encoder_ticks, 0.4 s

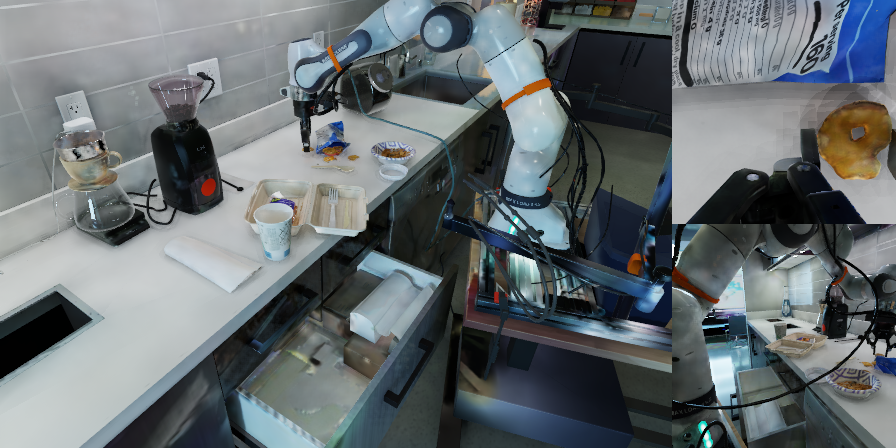R joints -14 39 3 -84 -1 122 -31, 697 -142 32, -2 2 -100, -33 94 3, 37. Camera 173 1139 630, 26 -79 -56, -95 -31 0
1888,2496,2081,1096,2034,3437,1696,37

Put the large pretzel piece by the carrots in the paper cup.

1889,2498,2079,1119,2031,3415,1698,37
